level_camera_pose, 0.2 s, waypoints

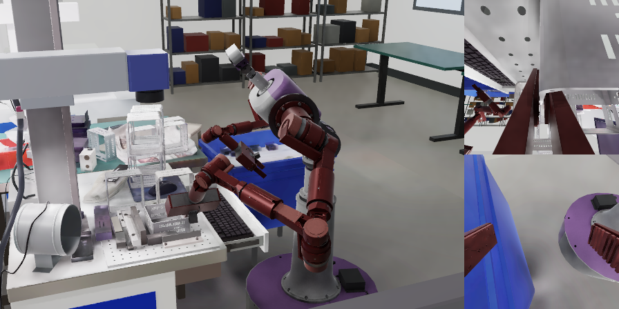R 144 924 2303, 73 69 4, 2 4 -100, 92. L -152 789 1570, -24 71 67, -94 0 -34, 3. Base. Camera 841, 0 34 94, 100 0 0
R536731826573569504502504400092 L462697642476571567406500466003 B500500500

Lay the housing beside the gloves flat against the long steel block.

L460697641476571566406501466000
